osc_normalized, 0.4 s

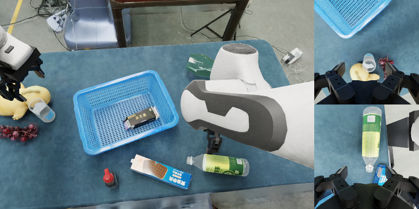R 327 -199 138, -30 5 -95, -94 17 31, 81. L 520 336 237, 0 0 -100, -90 43 0, 85. Camera 144 -11 766, 46 -5 -88, -10 -99 1

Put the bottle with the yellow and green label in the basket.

[-0.062, -0.085, -0.066, 0.000, 0.021, -0.047, -0.92, 0.000, 0.000, 0.000, 0.000, 0.000, 0.000, -1.00]
